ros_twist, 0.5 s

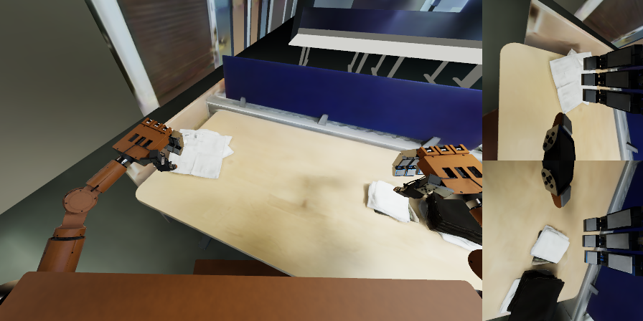R 432 -571 233, 0 0 -100, -58 81 0, 59, tips -131 -49 135, -159 -115 131, -137 -145 129, -115 -171 116. L 539 296 231, -1 0 -100, 92 38 -1, 59, tips -133 58 130, -152 124 128, -127 151 128, -102 175 116. Base. Head 0 49. Camera 88 0 732, 67 2 -74, 2 -100 -1

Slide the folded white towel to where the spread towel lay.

right_twist: {linear: {x: 0.000, y: 0.000, z: 0.000}, angular: {x: 0.00, y: 0.00, z: 0.00}}
right_gripper: {position: 0.058}
right_thumb: {thumb_x: 0.000, thumb_y: 0.000, thumb_z: 0.000}
right_index: {index_x: 0.000, index_y: 0.000, index_z: 0.000}
right_middle: {middle_x: 0.000, middle_y: 0.000, middle_z: 0.000}
right_ring: {ring_x: 0.000, ring_y: 0.000, ring_z: 0.000}
left_twist: {linear: {x: 0.000, y: 0.000, z: 0.000}, angular: {x: 0.00, y: 0.00, z: 0.00}}
left_gripper: {position: 0.058}
left_thumb: {thumb_x: 0.000, thumb_y: 0.000, thumb_z: 0.000}
left_index: {index_x: 0.000, index_y: 0.000, index_z: 0.000}
left_middle: {middle_x: 0.000, middle_y: 0.000, middle_z: 0.000}
left_ring: {ring_x: 0.000, ring_y: 0.000, ring_z: 0.000}
cmd_vel: {linear: {x: -0.015, y: -0.046}, angular: {z: 0.000}}
head: {pan: 0.00, tilt: 0.00}
